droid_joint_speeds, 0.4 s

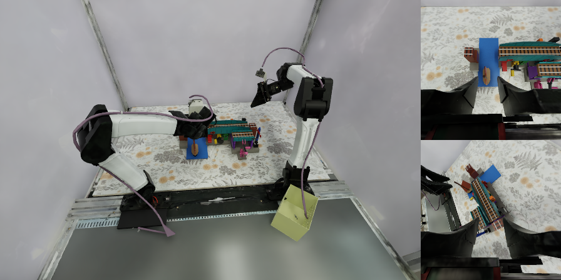R joints -7 112 105 -72 -59 -49, 396 -216 216, 21 84 -49, 80 -44 -41, 60. L joints -61 75 52 -26 -50 -41, 254 86 172, 88 0 -48, 0 -100 -1, 51. Camera -381 67 707, 73 -6 -69, -8 -100 0

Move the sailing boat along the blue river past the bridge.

[-0.01, 0.01, 0.04, -0.05, 0.00, -0.01, 0.31, -0.06, -0.02, 0.14, -0.22, -0.05, -0.08, 0.30]
